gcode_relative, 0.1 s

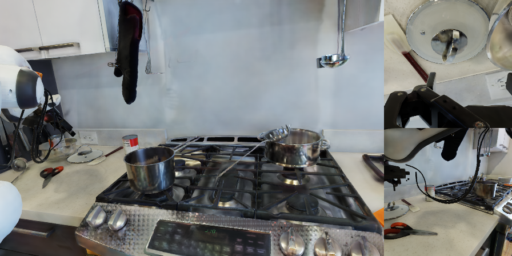R 639 -516 141, 6 -53 -85, 100 3 5, 88. Camera -563 1 428, 61 -75 -26, -79 -61 -8

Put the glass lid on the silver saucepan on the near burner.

G91 G1 X-2.7 Y-2.0 Z-2.4 A0.3 B-0.2 C-1.7 S88.2
